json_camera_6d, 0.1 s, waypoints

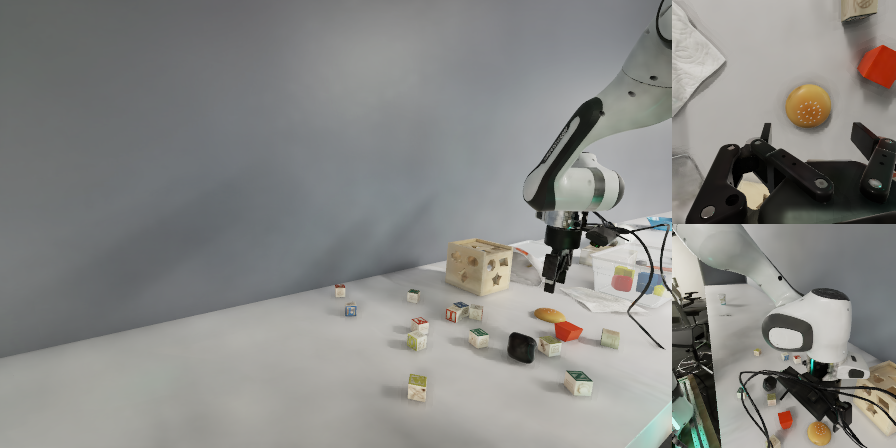R 577 168 862, -1 97 22, -75 14 -65, 87. Camera 414, 0 -98 -19
{"arm": {"position": [0.577, 0.168, 0.862], "rotation": [0.663, 0.172, -0.729, -0.749, 0.144, -0.647], "gripper": 0.087}}

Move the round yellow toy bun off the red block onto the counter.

{"arm": {"position": [0.574, 0.166, 0.851], "rotation": [0.653, 0.149, -0.742, -0.757, 0.127, -0.641], "gripper": 0.087}}
